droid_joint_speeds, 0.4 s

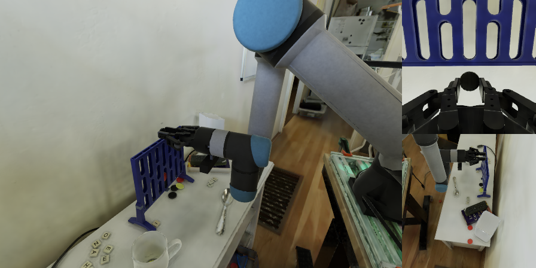R joints -187 -36 125 -268 -87 180, 613 74 275, 100 -6 -2, 6 100 0, 29. Camera 323 548 525, 32 -85 -42, -93 -36 1

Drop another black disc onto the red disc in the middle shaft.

[0.00, 0.02, -0.04, -0.01, 0.00, 0.00, 1.00]
